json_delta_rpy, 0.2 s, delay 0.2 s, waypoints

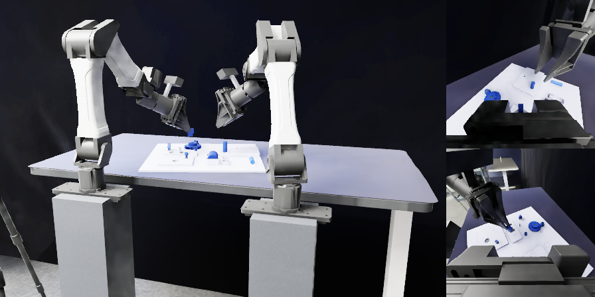R 417 15 120, 19 81 -55, 97 -23 0, 36. L 390 134 100, 64 -64 -43, -70 -71 1, 9. Camera -881 -338 343, 94 25 -22, 26 -97 0

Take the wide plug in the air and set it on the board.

{"right": {"position": {"x": -16.4, "y": 1.0, "z": -5.2}, "rotation": {"roll": 2.8, "pitch": 0.2, "yaw": 13.9}}, "left": {"position": {"x": -8.8, "y": -11.5, "z": 8.2}, "rotation": {"roll": -0.2, "pitch": -0.8, "yaw": -16.5}, "grip": 0.00}}
